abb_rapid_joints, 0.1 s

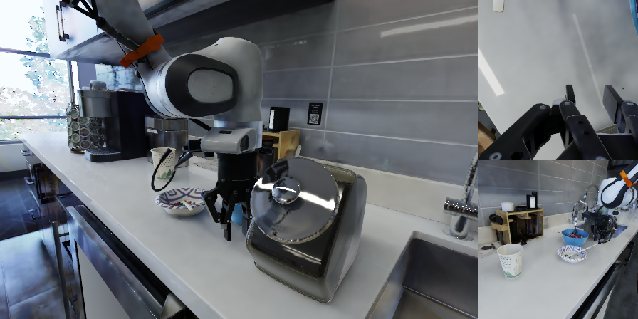R joints -24 -4 -7 -147 -2 145 97, 379 -236 36, -2 -2 -100, 80 -60 0, 36. Camera -6 -442 280, 86 46 -22, 48 -88 3
MoveAbsJ [-24.4,-3.8,-7.1,-147.3,-1.9,144.6,96.5], vmax, fine, tool0;
g_MoveTo 35.7;

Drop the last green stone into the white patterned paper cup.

MoveAbsJ [-24.5,0.5,-7.6,-143.3,-0.1,145.2,94.0], vmax, fine, tool0;
g_MoveTo 36.0;
